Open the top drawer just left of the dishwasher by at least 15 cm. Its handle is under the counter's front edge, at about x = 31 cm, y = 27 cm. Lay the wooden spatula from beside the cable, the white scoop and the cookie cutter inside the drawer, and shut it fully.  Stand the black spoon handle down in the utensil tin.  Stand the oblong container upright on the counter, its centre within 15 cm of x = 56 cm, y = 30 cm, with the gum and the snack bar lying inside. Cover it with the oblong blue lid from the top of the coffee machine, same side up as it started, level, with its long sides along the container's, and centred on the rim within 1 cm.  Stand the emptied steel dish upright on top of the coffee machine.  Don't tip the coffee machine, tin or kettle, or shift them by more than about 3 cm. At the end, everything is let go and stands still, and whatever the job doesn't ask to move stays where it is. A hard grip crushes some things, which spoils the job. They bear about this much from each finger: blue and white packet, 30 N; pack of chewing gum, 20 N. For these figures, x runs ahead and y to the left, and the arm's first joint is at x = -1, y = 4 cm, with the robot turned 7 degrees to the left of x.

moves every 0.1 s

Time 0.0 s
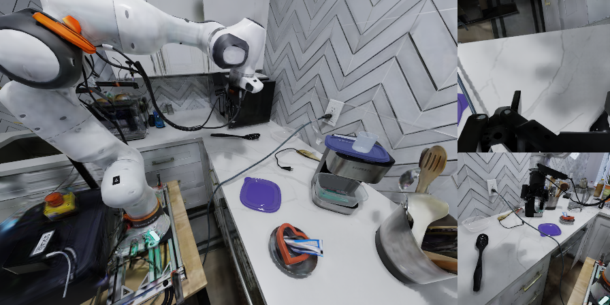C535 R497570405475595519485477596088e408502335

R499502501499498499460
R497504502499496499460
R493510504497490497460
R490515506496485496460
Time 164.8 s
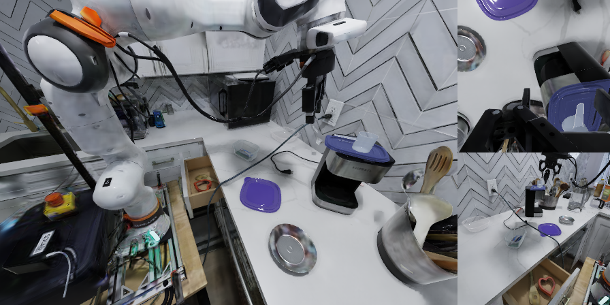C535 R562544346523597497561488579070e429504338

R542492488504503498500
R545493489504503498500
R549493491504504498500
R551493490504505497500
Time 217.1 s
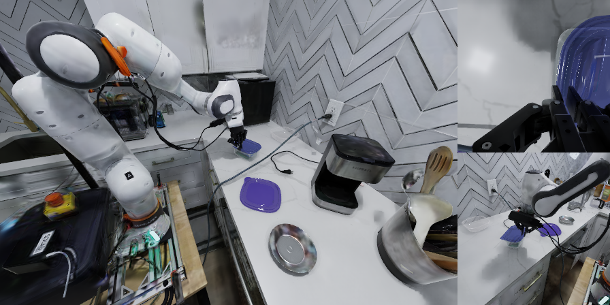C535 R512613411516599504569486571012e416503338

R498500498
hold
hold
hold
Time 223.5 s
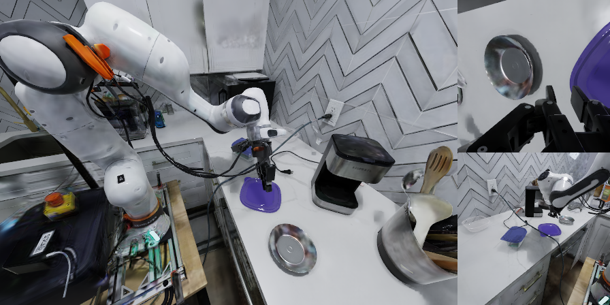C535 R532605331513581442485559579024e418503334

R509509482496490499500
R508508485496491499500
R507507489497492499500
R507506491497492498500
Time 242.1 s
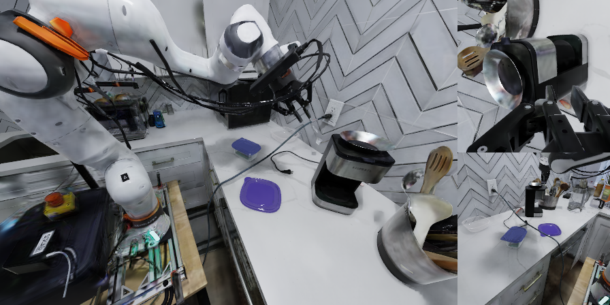C535 R560548356559574467436568537024e412503328

hold
hold
hold
hold
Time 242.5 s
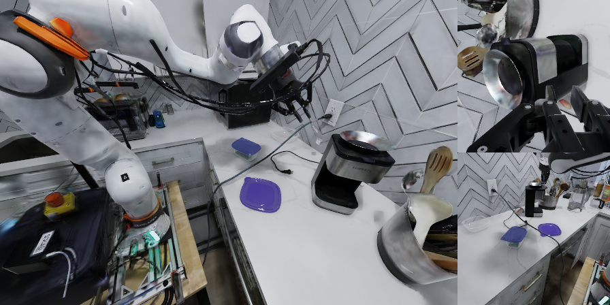C535 R560548356559574467436568537024e412503328

hold
hold
hold
hold
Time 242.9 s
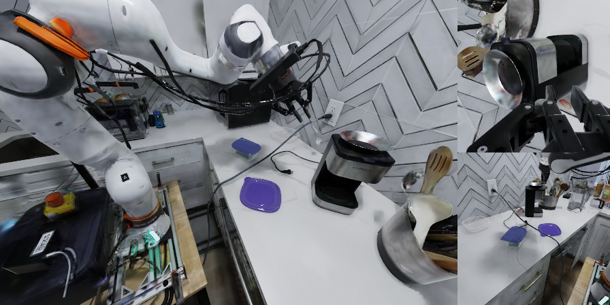C535 R560548356559574467436568537024e412503328

done
